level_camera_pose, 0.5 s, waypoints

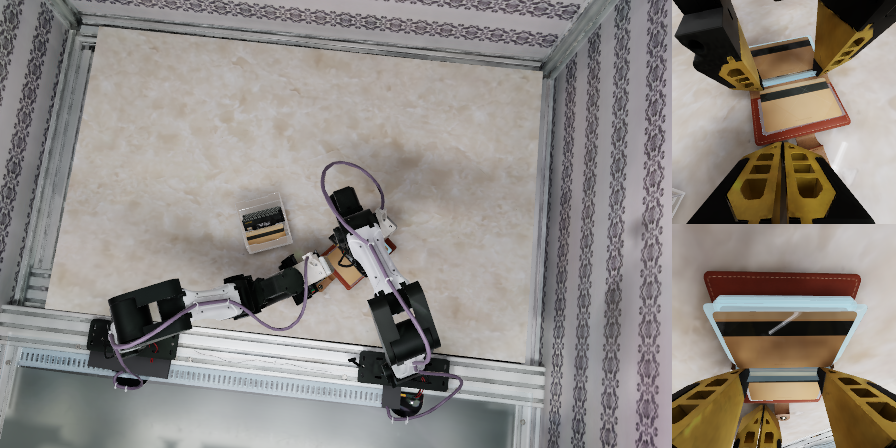R 42 1430 189, 0 100 -7, 68 -6 -73, 66. L -38 1439 155, 67 64 37, 48 0 -88, 0. Camera 1451, 0 98 18, 100 0 0
R511857297500600493568494427066 L491860289567564537548500412000

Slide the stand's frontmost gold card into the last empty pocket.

R510857296501600492568494427066 L490860289566566536547501412000
